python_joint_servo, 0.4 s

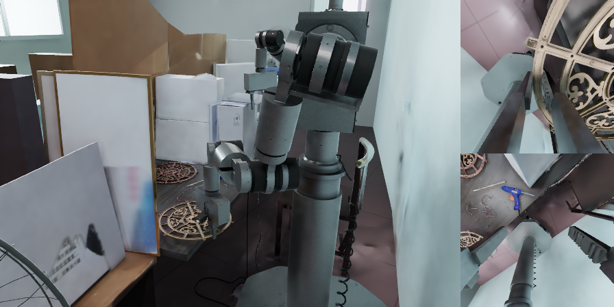R joints 157 -49 36 116 84 -116 -67, 316 -439 364, -3 0 -100, -70 -71 2, 78. L joints -101 -106 150 -66 -2 85 -112, 337 156 53, 0 0 -100, 77 -64 0, 11. Torso joints 56. Base. Camera -12 1095 704, 28 -90 -34, -96 -29 0
right.servo_j([2.744, -0.861, 0.626, 2.029, 1.467, -2.030, -1.161])
right.gripper.move(0.078)
left.servo_j([-1.763, -1.842, 2.624, -1.149, -0.037, 1.477, -1.947])
left.gripper.move(0.011)
torso.move(0.056)
base.move(0.000, 0.000, 0.000)

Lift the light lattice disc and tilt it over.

left.servo_j([-1.753, -1.795, 2.616, -1.241, -0.136, 1.396, -1.963])
left.gripper.move(0.000)
